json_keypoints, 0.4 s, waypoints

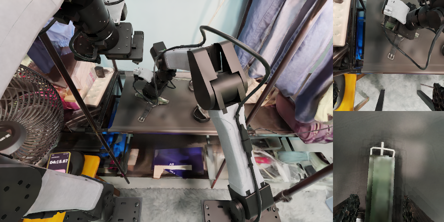R 448 108 26, 12 49 -86, 95 -30 -3, 43. L 274 138 325, 50 1 -87, 0 -100 -1, 94. Camera -88 7 573, 63 2 -77, 3 -100 -1
{"right": {"points": [433.3, 49.0, 129.1, 418.0, 117.7, 26.9, 478.3, 99.1, 24.9]}, "left": {"points": [214.5, 136.7, 429.5, 274.2, 80.6, 324.9, 274.1, 194.6, 325.8]}}

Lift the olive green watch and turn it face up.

{"right": {"points": [429.6, 46.3, 124.2, 418.2, 113.5, 22.0, 468.4, 98.0, 19.7]}}
